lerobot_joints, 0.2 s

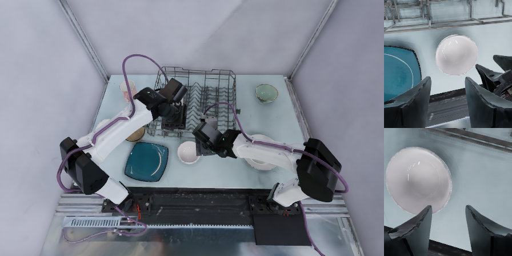R joints 57 89 58 -28 16 45, 217 -16 98, 50 26 -83, 18 -96 -20, 42. L joints -39 91 87 -62 -5 -31, 265 85 205, 37 -19 -91, -15 -98 14, 42. Camera -119 12 855, 51 2 -86, 1 -100 -2
{"right_j1.pos": 56.6, "right_j2.pos": 89.4, "right_j3.pos": 57.8, "right_j4.pos": -27.9, "right_j5.pos": 15.5, "right_j6.pos": 44.7, "right_grip.pos": 50, "left_j1.pos": -39.2, "left_j2.pos": 91.3, "left_j3.pos": 87.3, "left_j4.pos": -62.3, "left_j5.pos": -5.2, "left_j6.pos": -30.7, "left_grip.pos": 51}

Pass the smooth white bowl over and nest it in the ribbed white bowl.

{"right_j1.pos": 56.5, "right_j2.pos": 90.2, "right_j3.pos": 57.5, "right_j4.pos": -27.0, "right_j5.pos": 15.4, "right_j6.pos": 44.6, "right_grip.pos": 51, "left_j1.pos": -39.2, "left_j2.pos": 91.3, "left_j3.pos": 87.3, "left_j4.pos": -62.3, "left_j5.pos": -5.2, "left_j6.pos": -30.7, "left_grip.pos": 50}
